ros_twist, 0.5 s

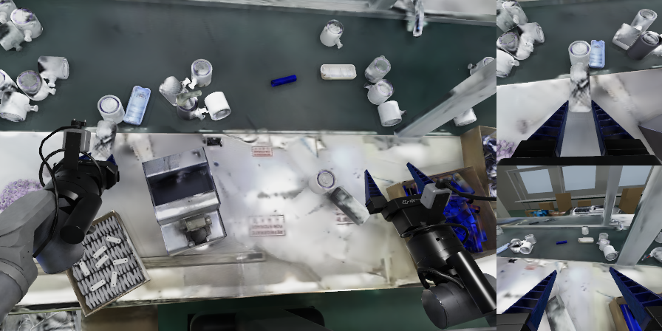R 337 -214 142, 95 15 -29, 16 -99 -1, 103. L 407 418 28, 71 -7 -70, -9 -100 0, 45. Camera 144 212 824, 28 -16 -95, -5 -99 15

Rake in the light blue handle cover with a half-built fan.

right_twist: {linear: {x: 0.000, y: 0.000, z: 0.000}, angular: {x: 0.00, y: 0.00, z: 0.00}}
right_gripper: {position: 0.103}
left_twist: {linear: {x: -0.034, y: 0.024, z: 0.064}, angular: {x: 0.01, y: -0.04, z: 0.17}}
left_gripper: {position: 0.000}
